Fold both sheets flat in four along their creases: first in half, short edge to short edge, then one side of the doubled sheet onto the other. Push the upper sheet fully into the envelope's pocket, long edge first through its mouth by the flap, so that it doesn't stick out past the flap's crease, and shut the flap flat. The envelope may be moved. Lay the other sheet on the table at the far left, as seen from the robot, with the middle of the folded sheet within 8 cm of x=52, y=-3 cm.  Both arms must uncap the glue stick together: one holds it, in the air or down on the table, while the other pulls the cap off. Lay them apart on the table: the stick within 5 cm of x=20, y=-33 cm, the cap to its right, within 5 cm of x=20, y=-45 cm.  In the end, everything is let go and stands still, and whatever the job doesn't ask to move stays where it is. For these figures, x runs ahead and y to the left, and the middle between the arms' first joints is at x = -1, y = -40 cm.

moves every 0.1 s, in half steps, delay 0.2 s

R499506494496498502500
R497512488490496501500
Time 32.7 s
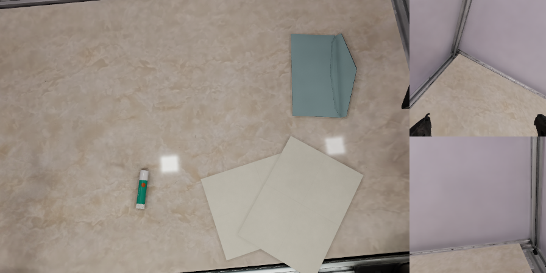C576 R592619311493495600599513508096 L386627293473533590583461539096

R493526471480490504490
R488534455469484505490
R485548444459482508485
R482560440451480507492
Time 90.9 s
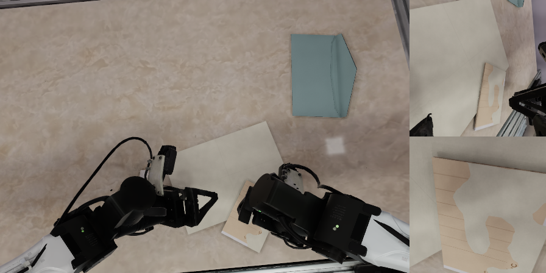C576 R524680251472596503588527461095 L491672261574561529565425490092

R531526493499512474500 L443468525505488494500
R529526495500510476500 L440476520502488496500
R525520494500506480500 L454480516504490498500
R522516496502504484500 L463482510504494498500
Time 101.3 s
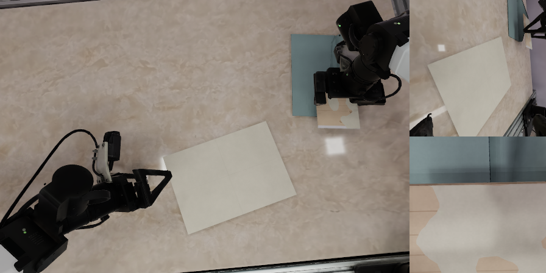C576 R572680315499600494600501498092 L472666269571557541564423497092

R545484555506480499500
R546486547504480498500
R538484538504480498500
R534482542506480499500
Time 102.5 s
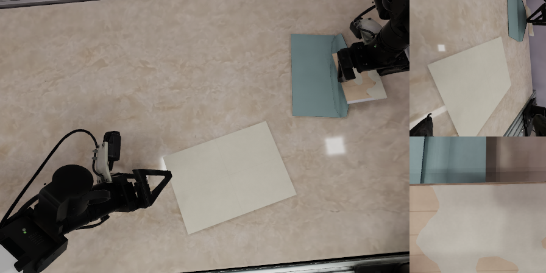C576 R586681331499600494599502516092 L472666269571557541564423497092

R512484517506494499500
R509482511506494497500
R505482509506496497500
R503480508506496497500
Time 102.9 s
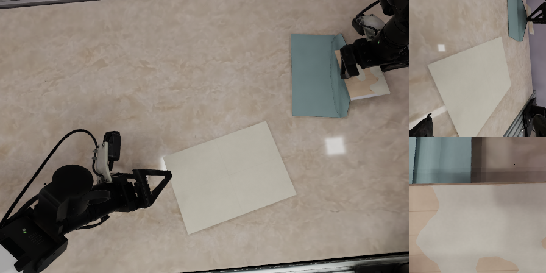C576 R587681333499600494598502518092 L472666269571557541564423497092

R503480508506498499500
R503480510506498499500
R501484508506498499500
R501486506506498499500
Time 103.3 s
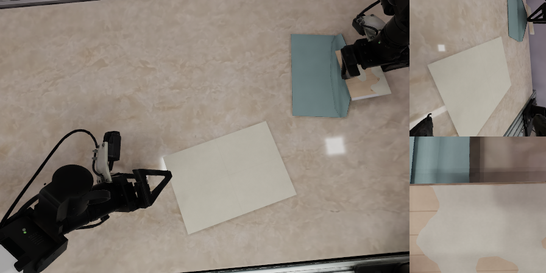C576 R587680333499600495598502519092 L472666269571557541564423497092

R502490504
R500492504
R500492504
R500492502
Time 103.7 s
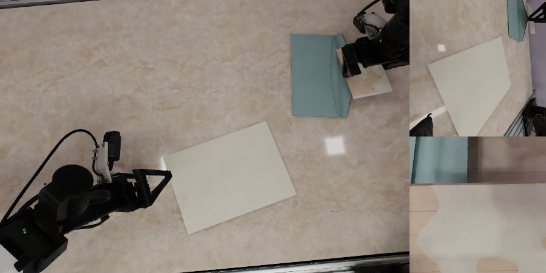C576 R588680334500600495598501520092 L472666269571557541564423497092

R500492502
R500492500
R500492500
R500492500
R500492500
R500496500
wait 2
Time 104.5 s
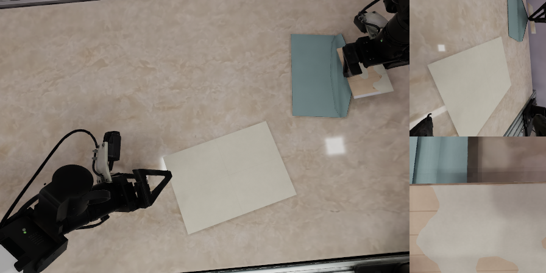C576 R588679334500600496598501520092 L472666269571557541564423497092

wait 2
R500508500
R500514500
R502526500
R502534500
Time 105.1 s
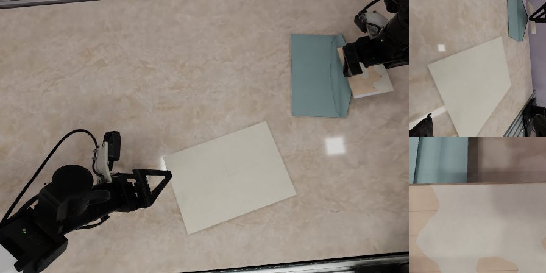C576 R588680334500600496598501520092 L472666269571557541564423497092

R502530502
R502528504
R501524508
R501526506
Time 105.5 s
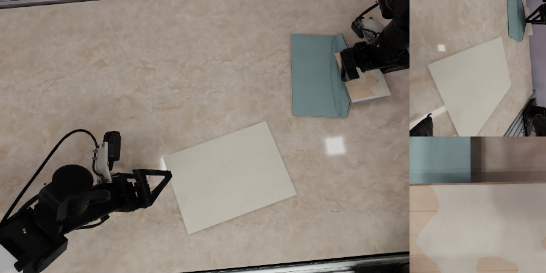C576 R588683333500600496598501520092 L472666269571557541564423497092

R504524504
R502524504
R502524502
R502524502
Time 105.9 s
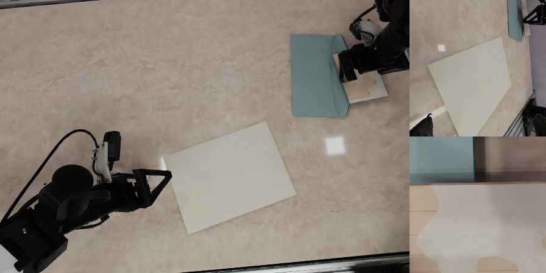C576 R588686333500600497598501520092 L472666269571557541564423497092

R502522500
R502518502
R502514502
R502512500
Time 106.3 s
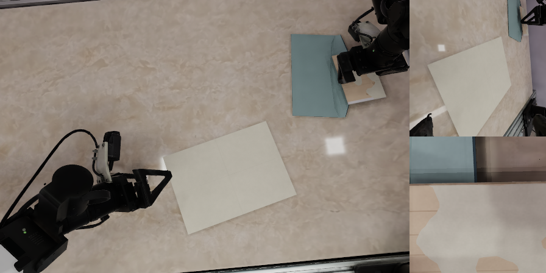C576 R588688333500600497598501520092 L472666269571557541564423497092

R502512500
R502512498
R502512498
R502512498
R502512498
R500512498
R500512498
R498512498
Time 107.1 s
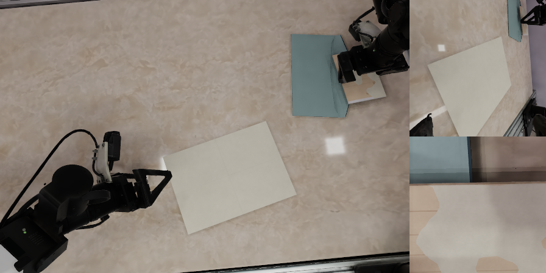C576 R588688334500600498598501520092 L472666269571557541564423497092

R498510498
R498510498
R498506498
hold
hold
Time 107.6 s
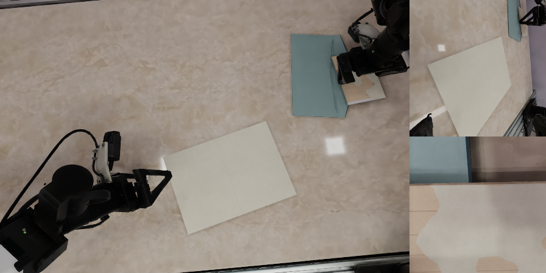C576 R589689334500600496598501520092 L472666269571557541564423497093

hold
R498494500500500500490
R496492500
R490492499
R484492500
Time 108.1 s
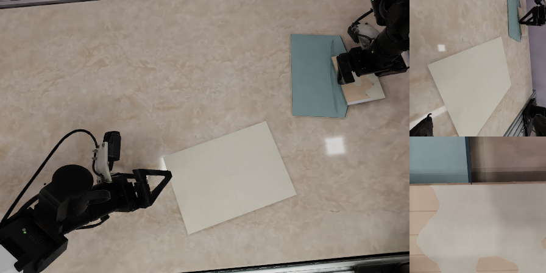C576 R589689334500600497598501520092 L472666269571557541564423497093

R478492500
R474492501
R476492502500500500514
R480492504
R487490505
R493488505
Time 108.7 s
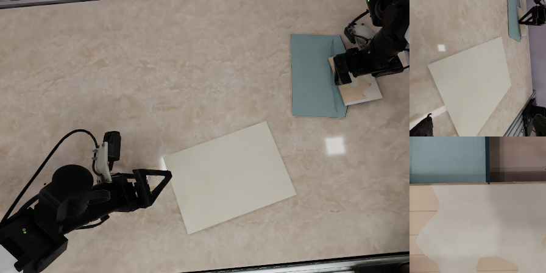C576 R586690333500600496598501521094 L472666269571557541564423497093

R493486505
R493486505
R494480503502504502500
R494478499499502506500
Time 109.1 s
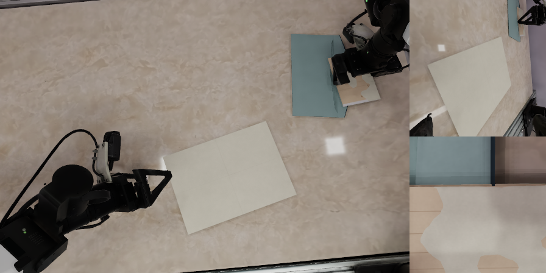C576 R586689334500600497598501520095 L472666269571557541564423497093

R501482492498508518500
R507482491499514532500
R511486487500522538500
R522486484502526538500
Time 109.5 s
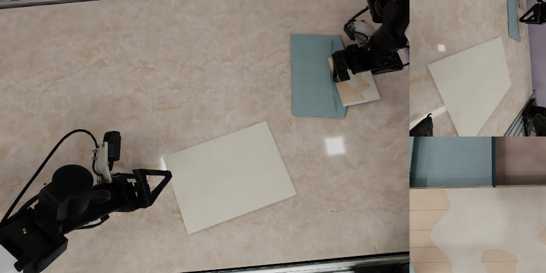C576 R585688334495600497598505519095 L472666269571557541564423497093

R515482487505522531500
R507484493508526523500
R498484500512532517500
R496490500511526513500
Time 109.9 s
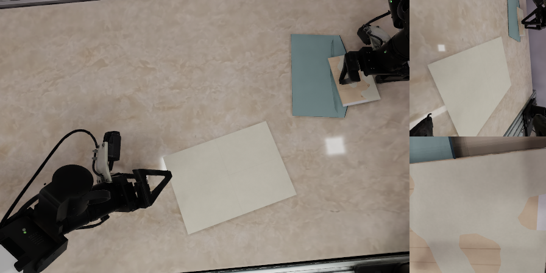C576 R589689332481598496598519506095 L472666269571557541564423497093

R496494500507518511500
R498498502505510509500
R498502502505506507500
R498502500505504507500
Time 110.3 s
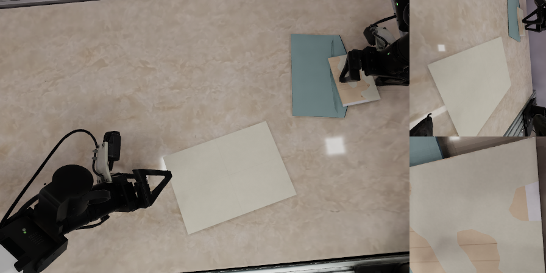C576 R589688331479598500598521497095 L472666269571557541564423497093

R498502500505502507500
R500502500503502506500
R498502500503502506500
R498502500503502506500
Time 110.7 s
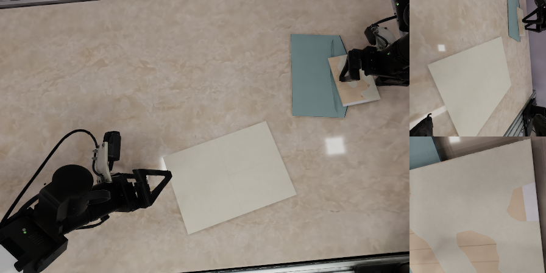C576 R589688331479598501598521496095 L472666269571557541564423497093

R490498501503502506500
R482496500503500506500
R472494501503500506500
R466494501503500506500
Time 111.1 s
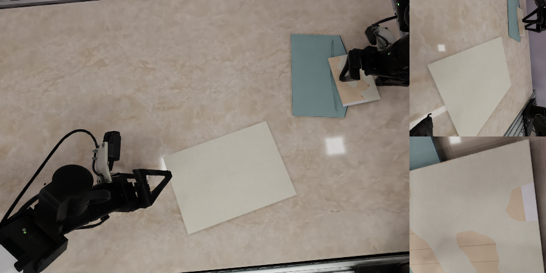C576 R589688332479598501598522495095 L472666269571557541564423497093

R468494501503498506500
R462494500504498504500
R464492498
R468492499
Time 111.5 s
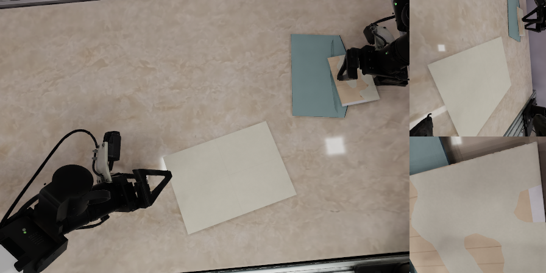C576 R586688332478597502597522495095 L472666269571557541564423497093

R470492499
R472492499
R474492501
R478492502
